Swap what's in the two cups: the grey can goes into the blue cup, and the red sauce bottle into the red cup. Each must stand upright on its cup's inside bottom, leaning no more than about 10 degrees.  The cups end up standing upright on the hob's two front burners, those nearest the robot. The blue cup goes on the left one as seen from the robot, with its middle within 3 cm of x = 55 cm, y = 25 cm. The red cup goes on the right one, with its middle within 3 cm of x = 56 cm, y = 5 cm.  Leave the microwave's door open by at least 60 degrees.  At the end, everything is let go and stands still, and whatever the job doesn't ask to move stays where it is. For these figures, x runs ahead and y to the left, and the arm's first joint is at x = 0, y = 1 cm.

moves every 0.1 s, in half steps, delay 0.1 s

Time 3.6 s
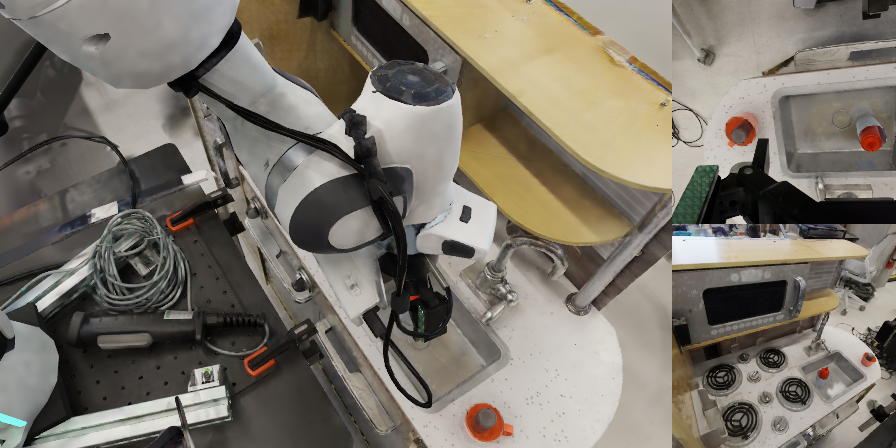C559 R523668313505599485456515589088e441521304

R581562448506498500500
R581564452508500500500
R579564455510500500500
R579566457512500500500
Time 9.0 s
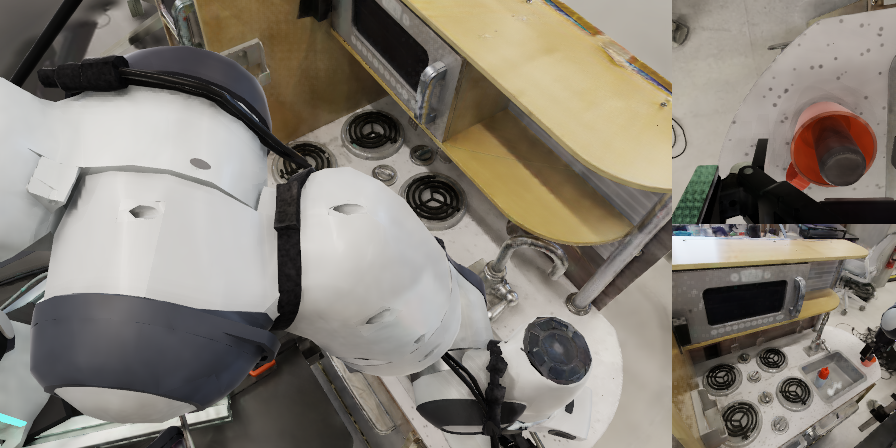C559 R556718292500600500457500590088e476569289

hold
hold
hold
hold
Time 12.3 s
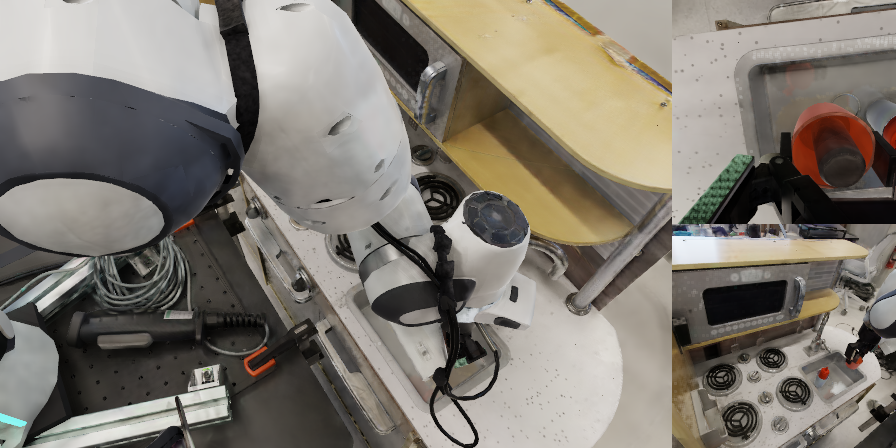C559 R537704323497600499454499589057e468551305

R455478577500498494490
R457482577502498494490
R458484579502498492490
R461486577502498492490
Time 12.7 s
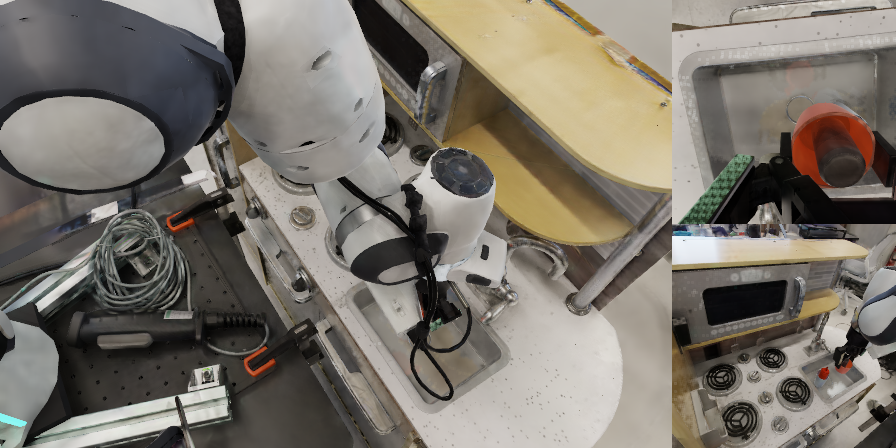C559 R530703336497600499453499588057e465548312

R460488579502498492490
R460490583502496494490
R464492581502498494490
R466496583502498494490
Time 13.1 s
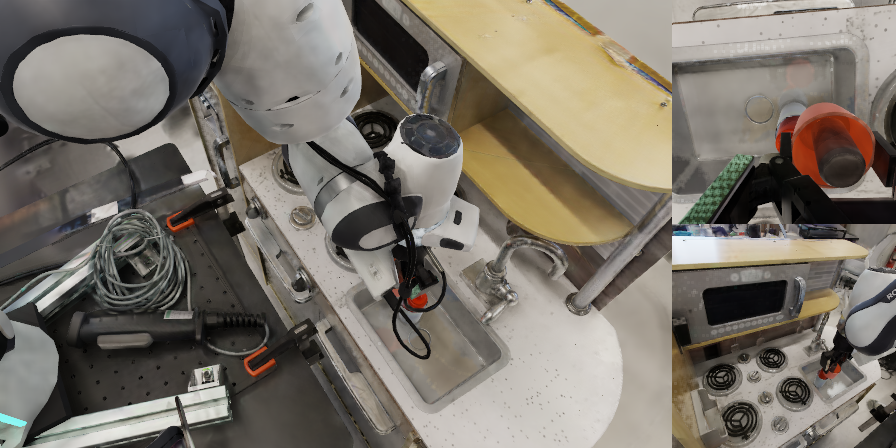C559 R524703347497600499451499587057e463547318

R468498583502498494490
R470502583502498494490
R470510583502498494490
R470518581502498494490
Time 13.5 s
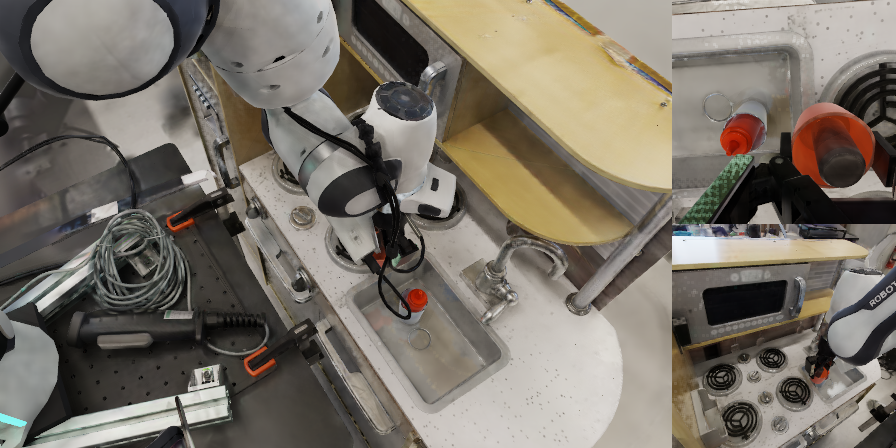C559 R517703361497600499450499587057e459547326

R475524576502498494490
R487522558502498494490
R497528548502500492490
R505532538504500492490
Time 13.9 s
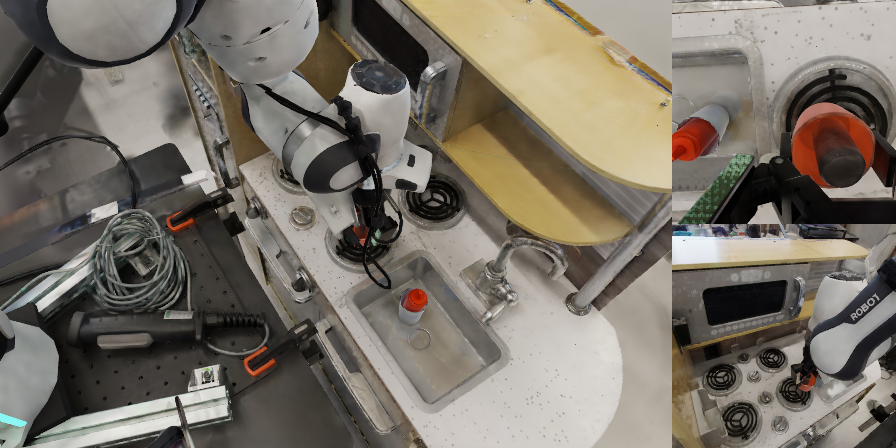C559 R511705370497600498449500586057e457548331

R507534536504500494490
R507534532504500494490
R509530530504500494490
R512528524504500494490
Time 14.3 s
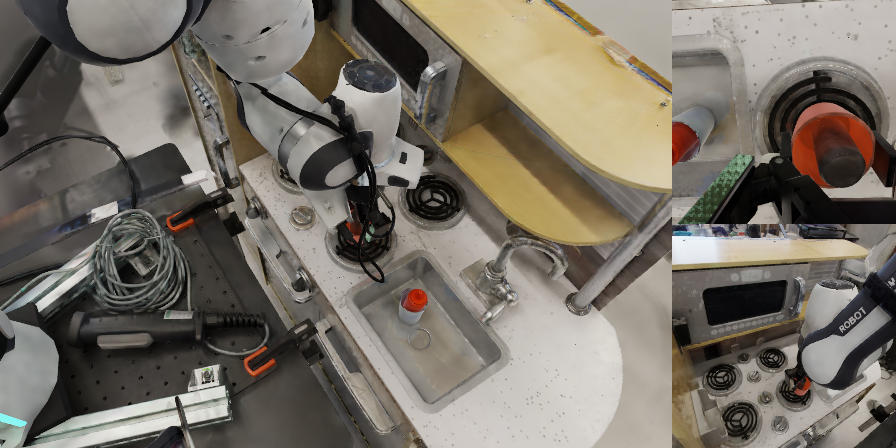C559 R509708373497600498449500586057e457551334

R514528518504500494490
R516528514504500494490
R516528510504500494490
R516526510504500494490
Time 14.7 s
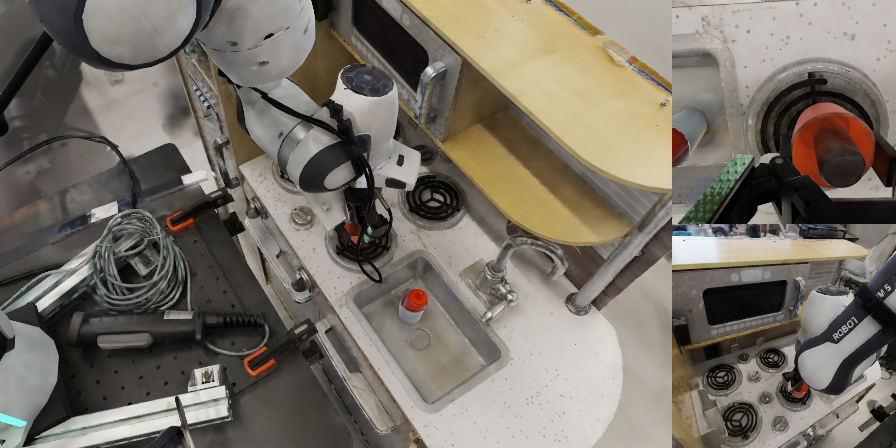C559 R509712374497600498449500586057e458554336

R516520512504500494490
R516514514504500494490
R516510514504500494490
R516508514504500494490
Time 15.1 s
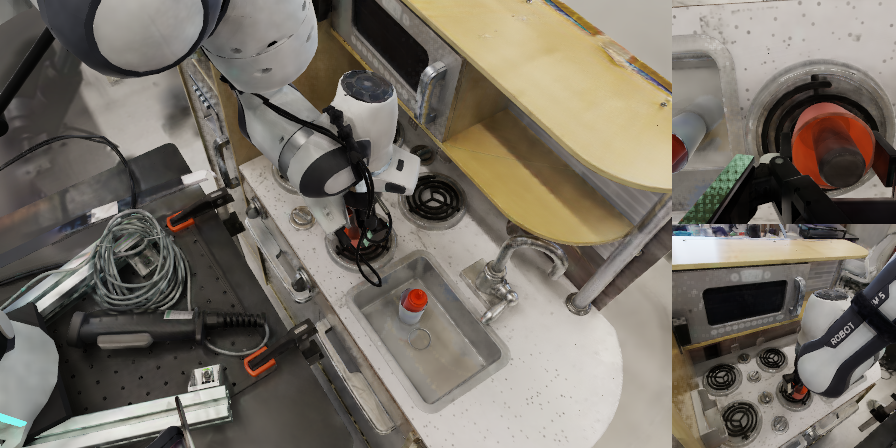C559 R509713373497600498449500586057e458555336

R514508514504500494490
R512508512504500494490
R506506508
R502506504
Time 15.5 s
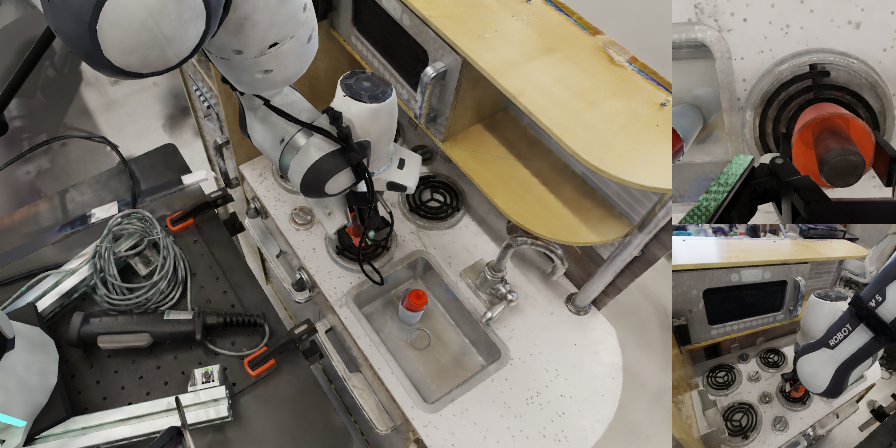C559 R511714375500600500449500586057e458556336

R500506500
R500506500
R498504498
R498504498
R498504498
R498504498
R498504498
R498504498
R498504498
R498504498
R498504498500500500514
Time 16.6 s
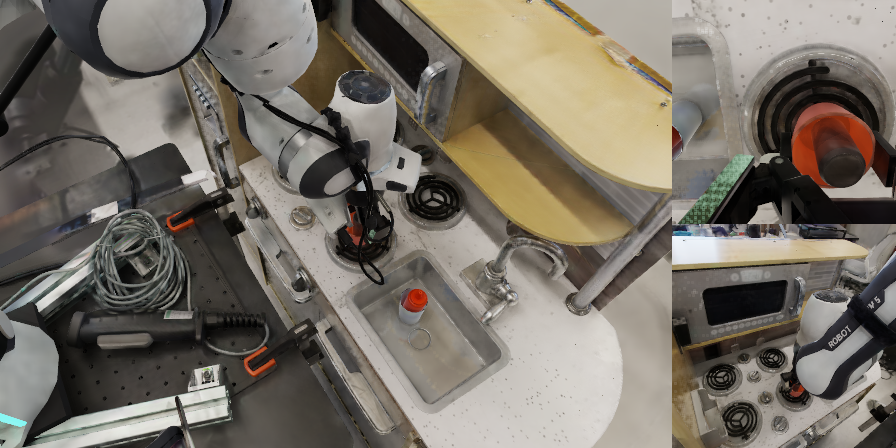C559 R511714375500600500449500586057e458556337

R498504498500500500512
R498504498500500500512
R500502500500500500506
R502494500
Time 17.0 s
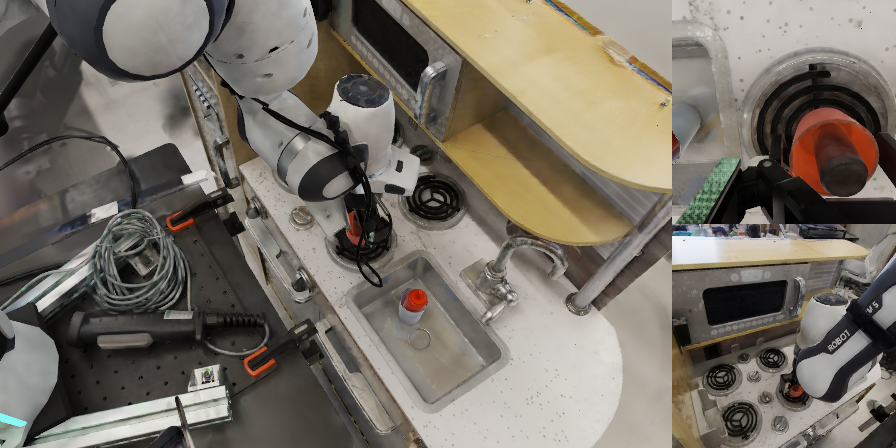C559 R510716375500600500449500586070e459557337

R504488502
R502486502
R500488500
R498490498
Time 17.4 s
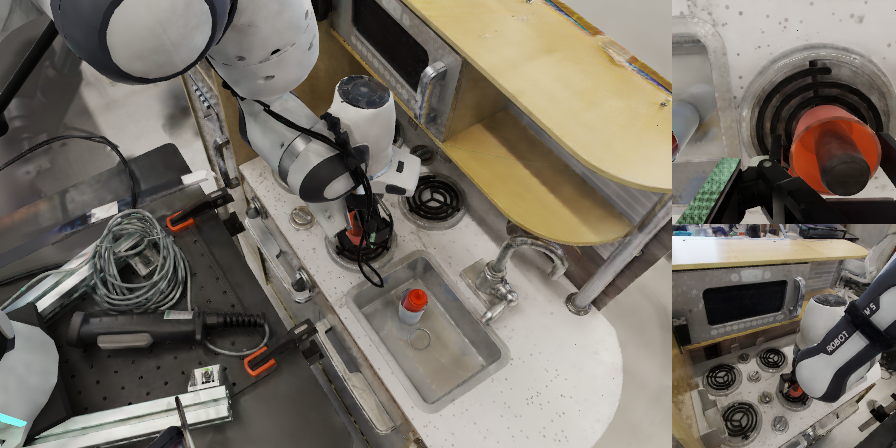C559 R511715376501600501449500586070e459557337

R496490498
R494492496
R486480492
R476468488
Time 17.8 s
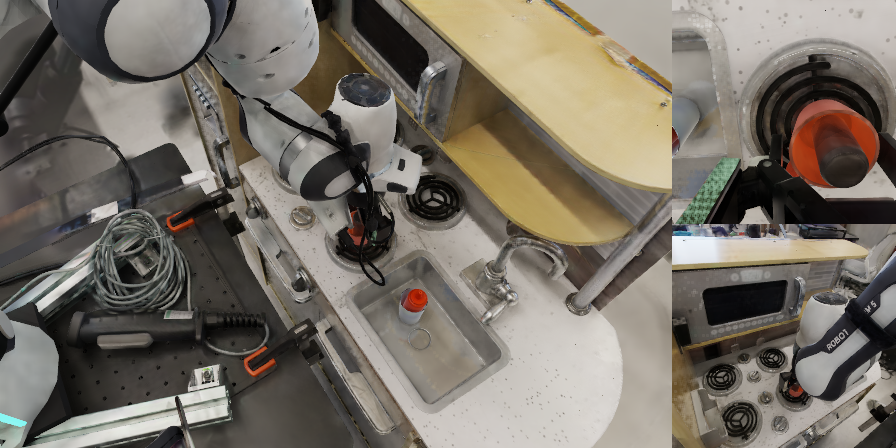C559 R511714376501600501449500586070e458556337

R484456496
R494448502
R498458504
R496472500
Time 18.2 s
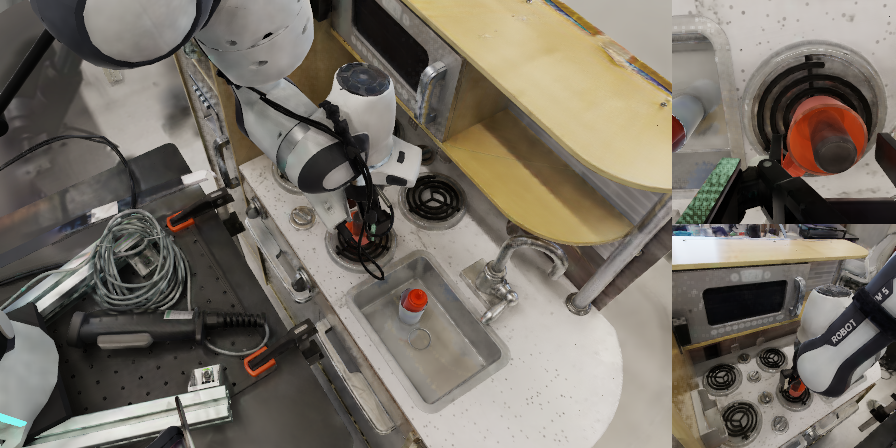C559 R511709376501600501449500586070e457553336

R492488496
R488500494
R488502494
R490502496
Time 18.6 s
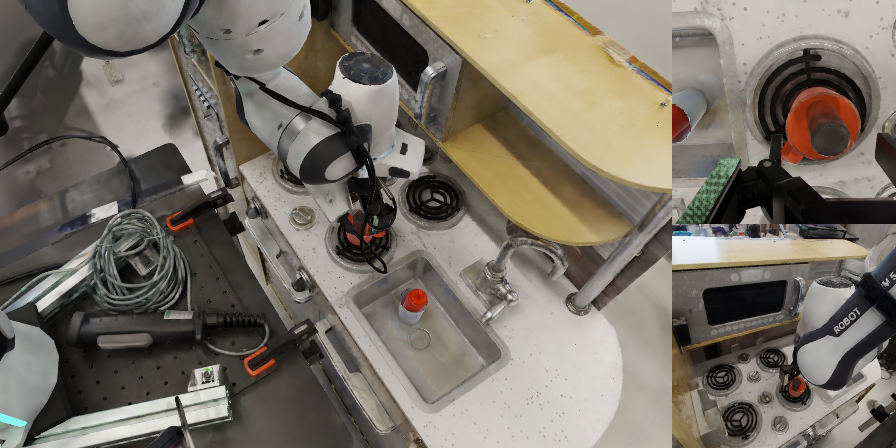C559 R511707376501600500449500586070e456551336

R494500498
hold
hold
hold
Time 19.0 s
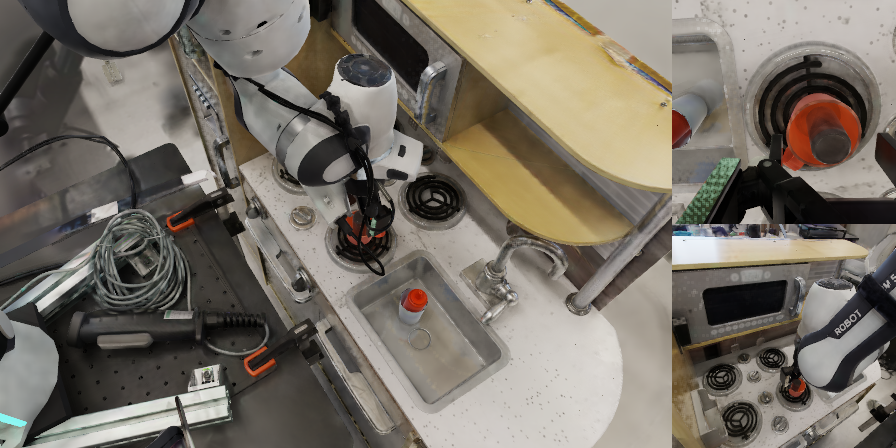C559 R511707376500600500449500586070e456551336

R498498502500500502460
R498500502500500502460
R498500502500500500460
R500500502500500500460
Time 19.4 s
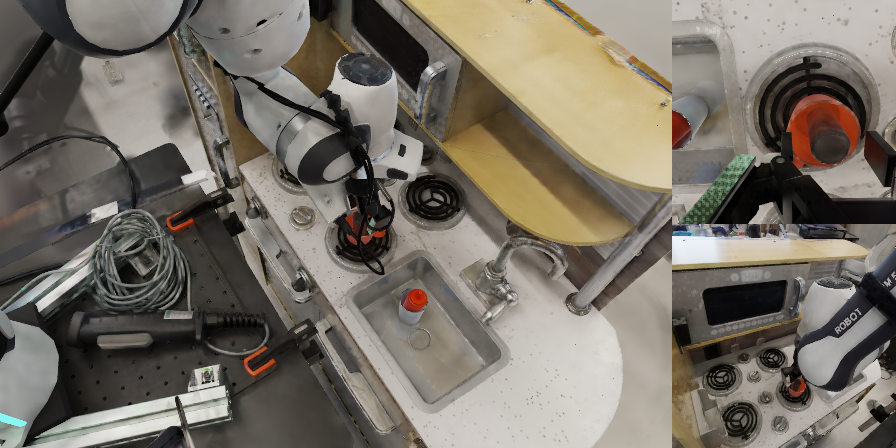C559 R510707376500600500449500586046e456551336

R500502502500500500460
R502502500500500500463
R502502500500500500472
R502502500500500500472
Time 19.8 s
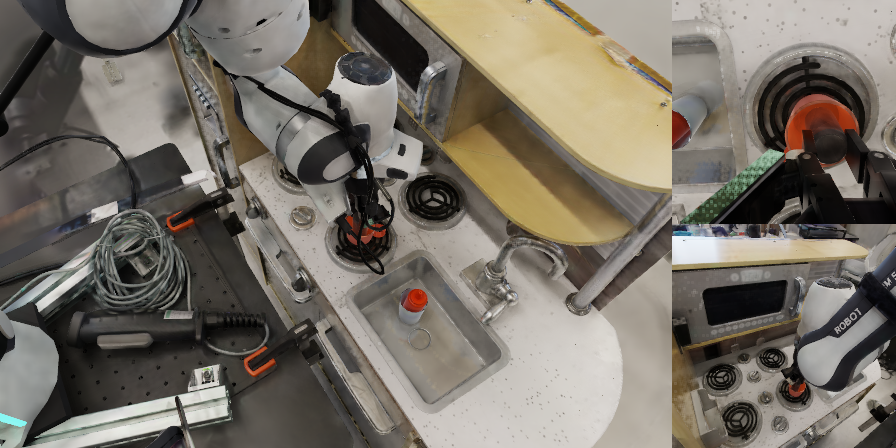C559 R510707376500600500449500586027e456550336

R502502500500500500472
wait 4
R500488498
R498476498
R498454496
R496432496
R494418494
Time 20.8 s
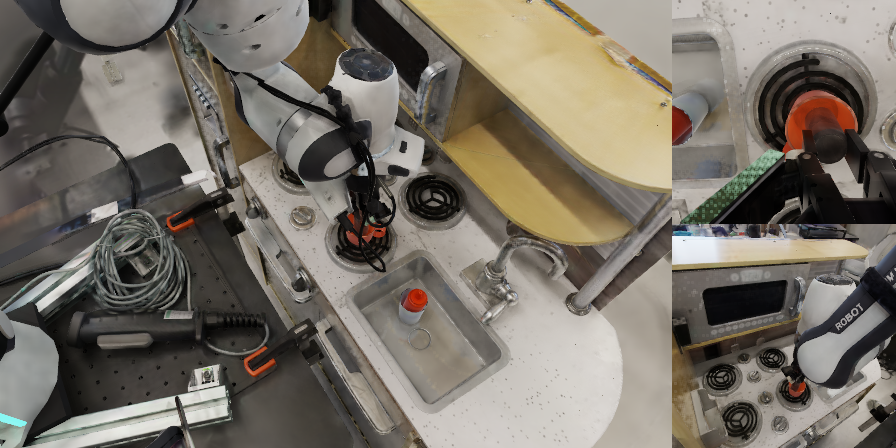C559 R511704376500600500449500586027e455548335

R494408490
R477426464
R461448437
R459470433
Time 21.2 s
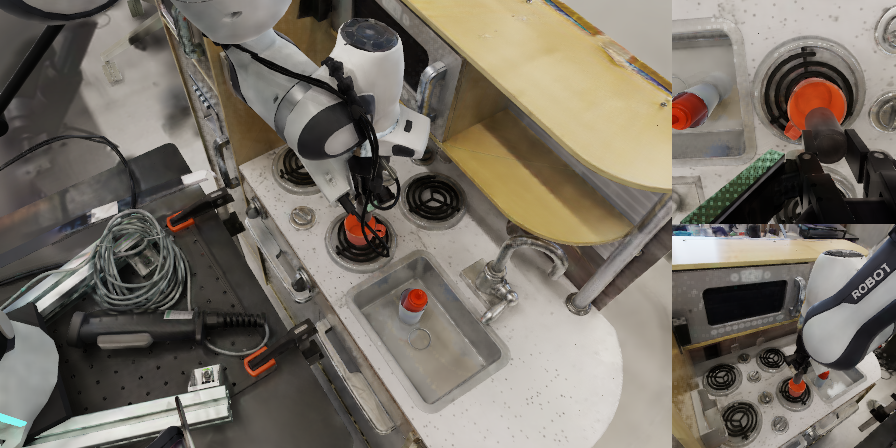C559 R511694375500600500450500587027e451541332

R457498423
R459516423
R461526423504494496490
R469546429504494496490
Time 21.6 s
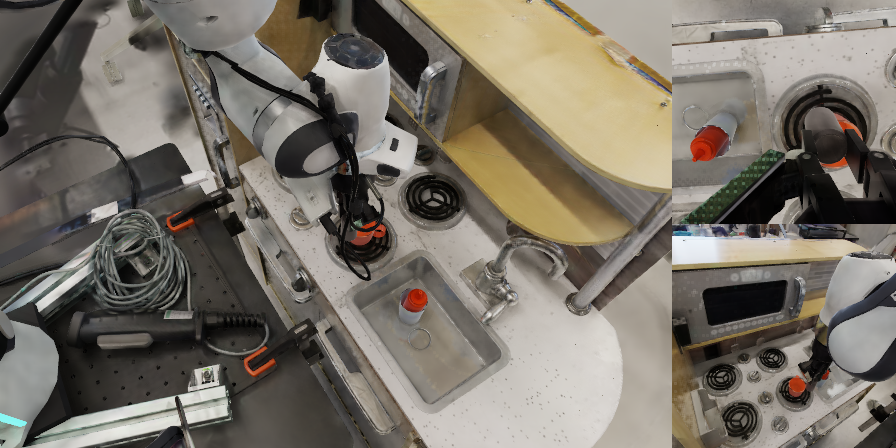C559 R503694364498600499452500588027e450537328

R479556442502494496490
R489558456502494496490
R498562474502492496490
R504560486502492496490
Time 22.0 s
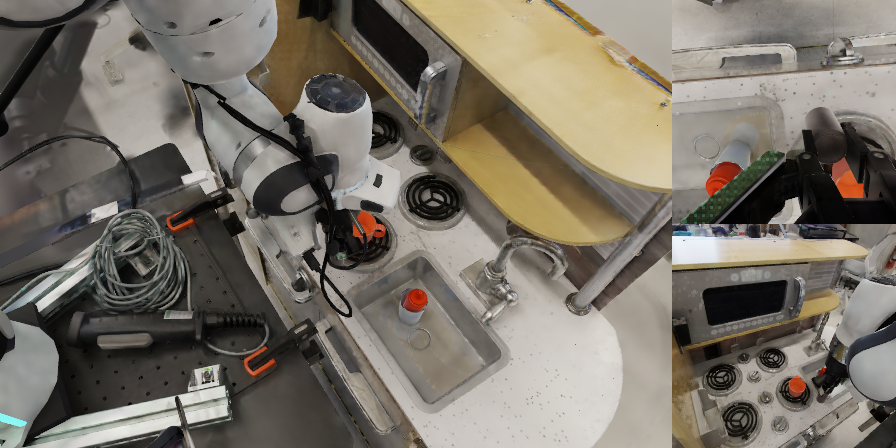C559 R499701356498600499452500588027e453539327

R510554494502492496490
R516548498502494494490
R520538502502494494490
R518532500502494494490
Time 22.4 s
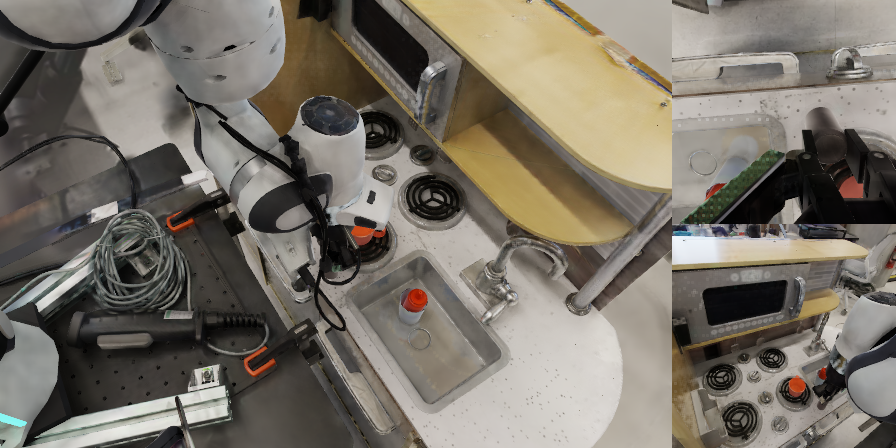C559 R498707355497600499452500588027e455543329

R516528500502494494490
R512528498502494494490
R510528498502494494490
R510530498502494496490
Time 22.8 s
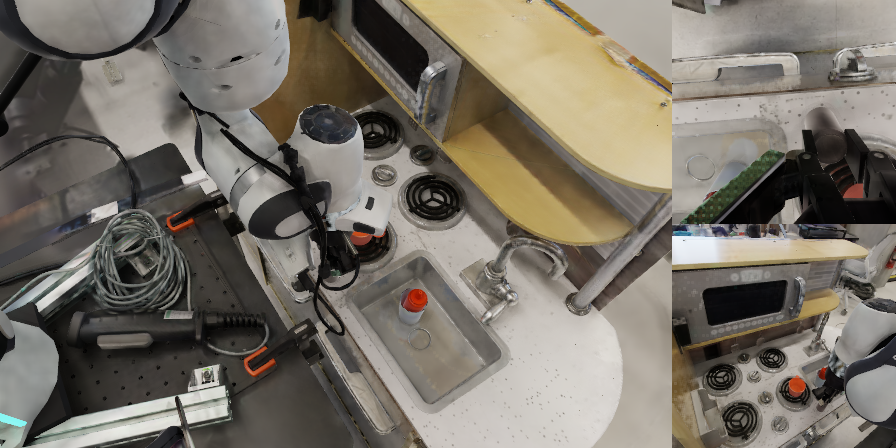C559 R497709355498600499452500588027e456545329

R510524498502494496490
R514520500502494494490
R516514502502494494490
R518512502502494494490
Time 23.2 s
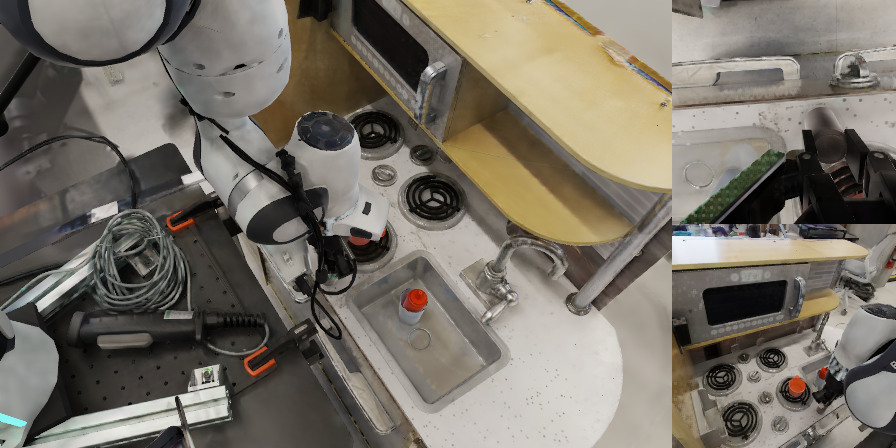C559 R496711354498600499452500588027e457547330

R518510502502494494490
R518510502502494494490
R514510500502494496490
R508510500
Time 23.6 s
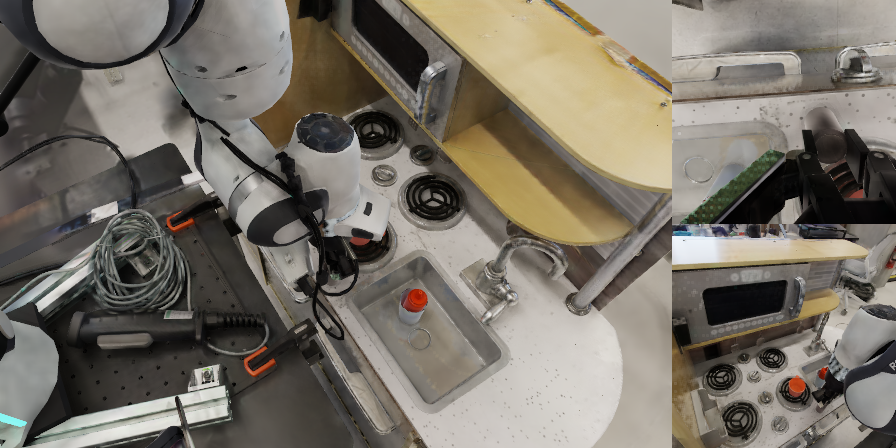C559 R498712354499600500451500587027e458547330

R504506500
R502506500
R502506500
R500506500
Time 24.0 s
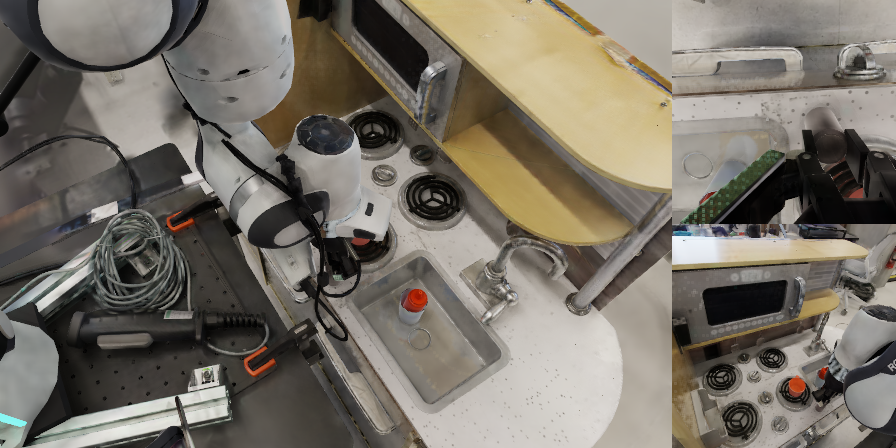C559 R498712354500600500450500586027e458548330

R500506500
R500506500
R500506500
R500506500
R500506498
R500506498
R500506498
R500506500500500500518
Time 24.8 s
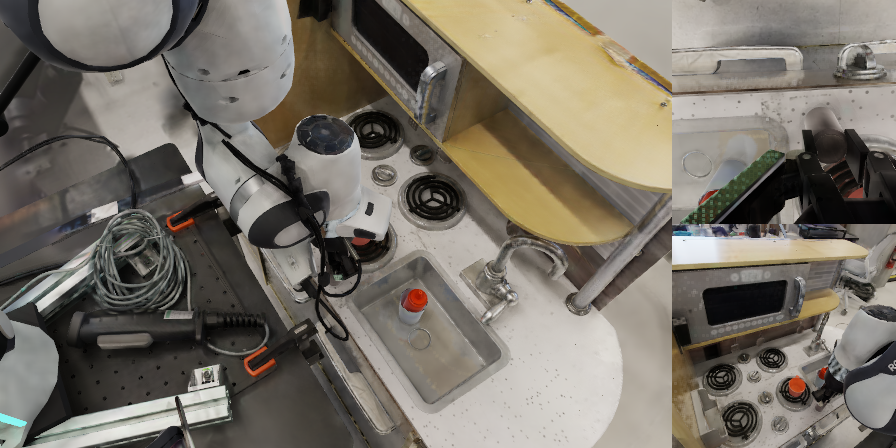C559 R499712354500600500449500586027e458548330

R500506498500500500518
R500506498500500500518
R500502500500500500511
R500496500
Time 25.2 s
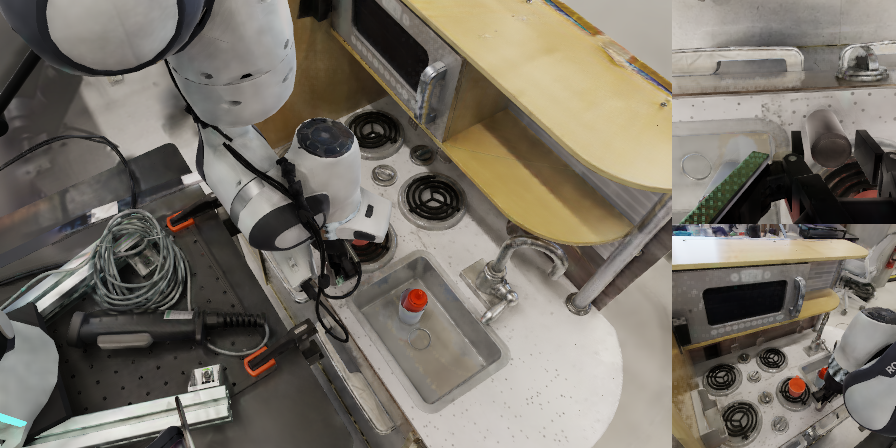C559 R498714354500600500449500586045e458549330

R500490502
R500488500
R498488500
R498490500
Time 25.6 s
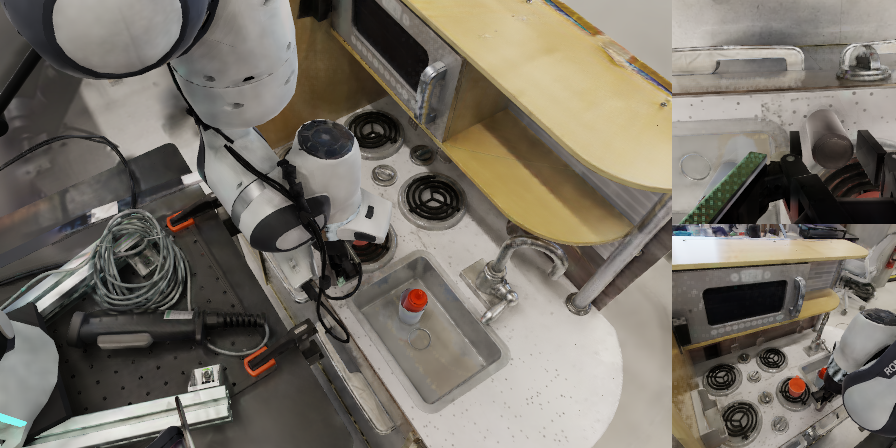C559 R499714354500600500449500586045e459550330

R498490500
R496490498
R494492498
R486480492498500502518
R480468488498500502518
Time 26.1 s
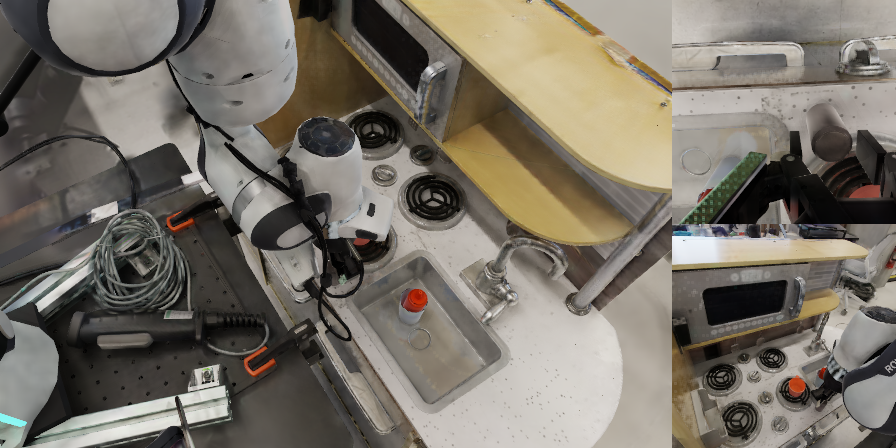C559 R499713355501600501449500586048e458548330

R504448486498500502515
R532434489498502502506
R562444483
R580460476
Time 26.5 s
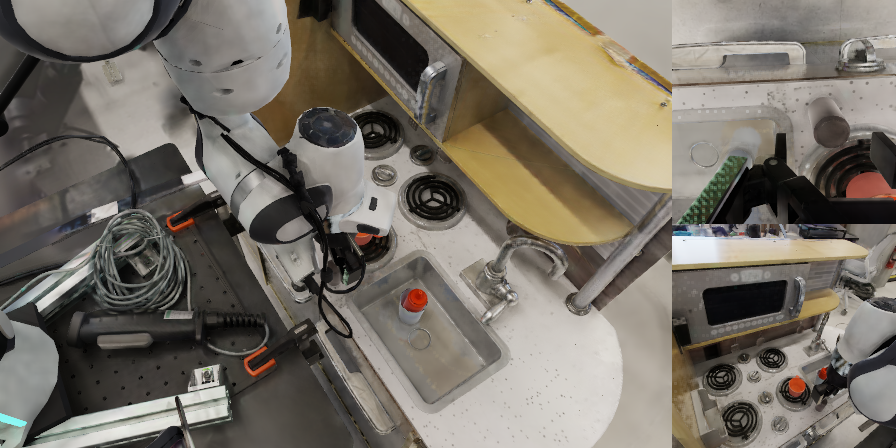C559 R502706353501600500450500586064e457544327

R593482474
R596504476
R596518482
R592528490
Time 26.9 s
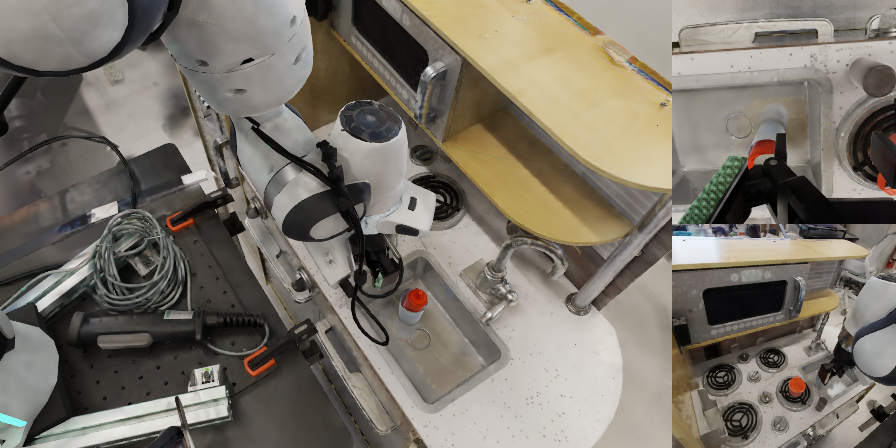C559 R516701347501600499451501587064e458542322

R570534499
R560538503
R552540507
R548538507
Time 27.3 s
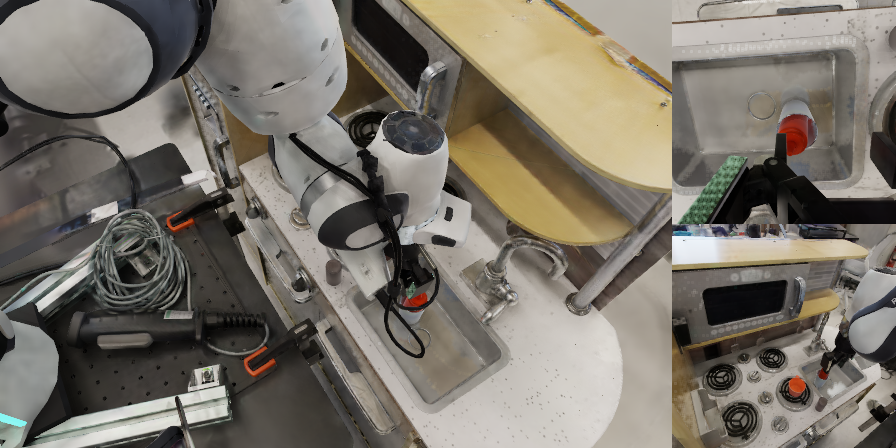C559 R525702345501600499451501587064e462546319

R544536507
R538534507
R528530509
R522530510
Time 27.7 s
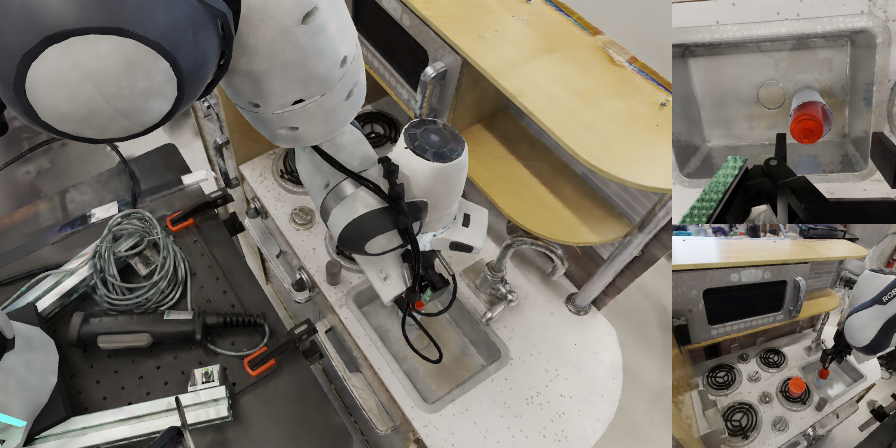C559 R530704344501600499450502587064e464549318

R520532510
R518534510
R518536510
R516536510
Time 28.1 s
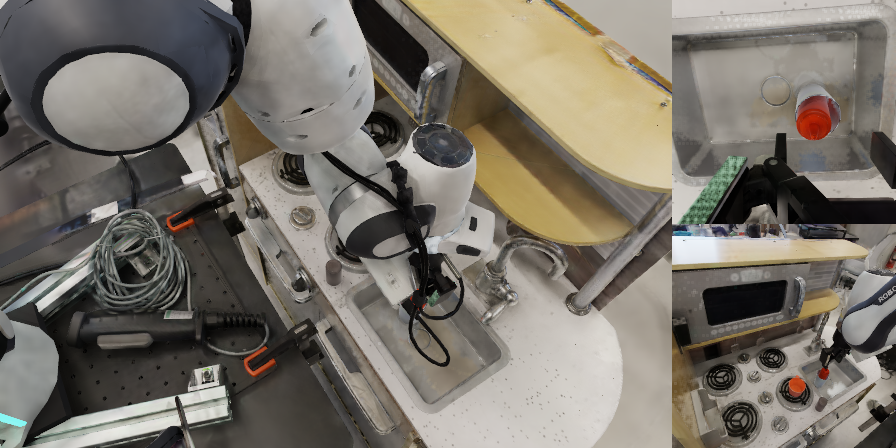C559 R532706343501600499450502587064e465551318

R514530512
R510526512
R508522512
R504520512
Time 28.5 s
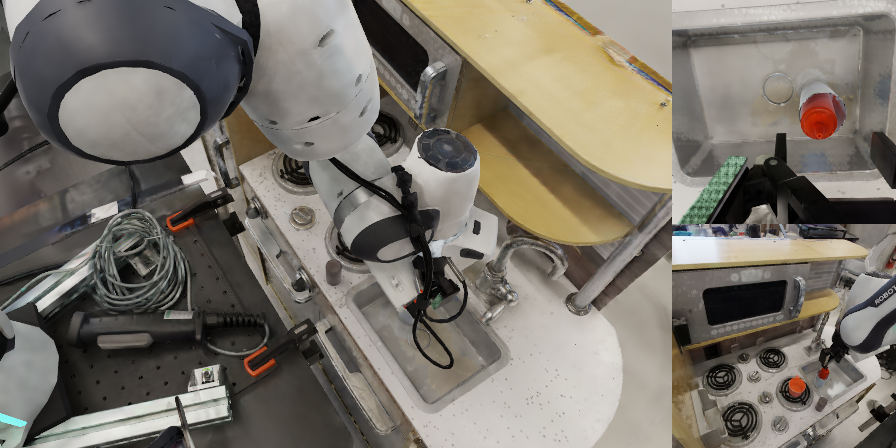C559 R534707343501600499450502587064e466553318

R504520512
R504520512
R504518510
R504514506
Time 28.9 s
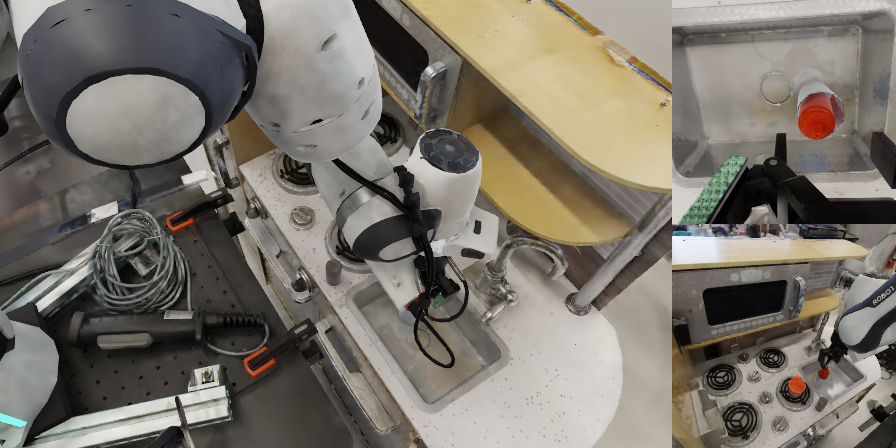C559 R534708344500600499450501586064e467554318

R502508504
hold
hold
R498494500
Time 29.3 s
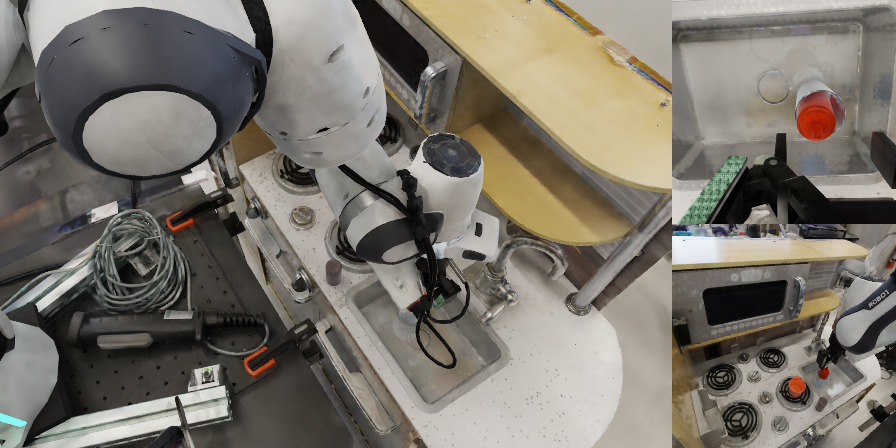C559 R534710345500600500449500586064e468556318

R498494500
R496496500
R496496500
R496496500
R496496500
R496496500
R496496500
R502508498
R506522498
R508536496
R510546496
